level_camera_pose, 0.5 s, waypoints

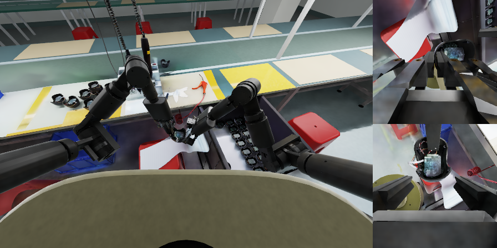R 0 544 333, -48 87 13, 24 -1 97, 75. L -84 539 352, 20 98 -7, 95 -21 -22, 4. Base. Camera 645, 0 81 59, 100 0 0
R500636333452587513524499597075 L479635338520598493595479478004 B500500500

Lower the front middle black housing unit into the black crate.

R490642335452587512525500597078 L479635338520598493595479478000
